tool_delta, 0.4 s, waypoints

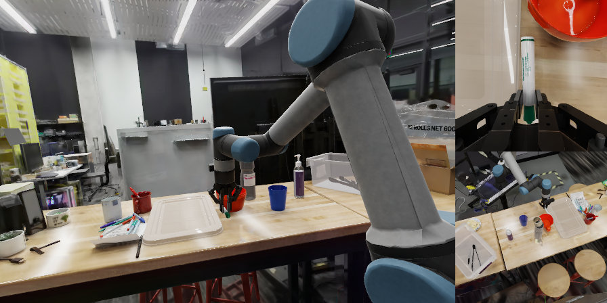R -26 315 800, -3 99 11, 97 0 26, 16. Camera 382, -1 13 99, 100 6 0

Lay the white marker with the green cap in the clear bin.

R460573437500500500484
